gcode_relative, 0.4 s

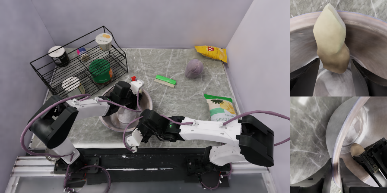R 168 12 101, 23 61 -76, 59 53 61, 15. L 325 43 63, 58 -51 -63, -65 -76 2, 60. Camera -123 8 861, 51 -2 -86, -1 -100 2

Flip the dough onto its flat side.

T1 G91 G1 X0.0 Y-0.3 Z-0.1 A0.0 B0.0 C0.0 S6.8
T2 G91 G1 X3.2 Y-2.4 Z9.6 A10.0 B11.6 C1.0 S60.1
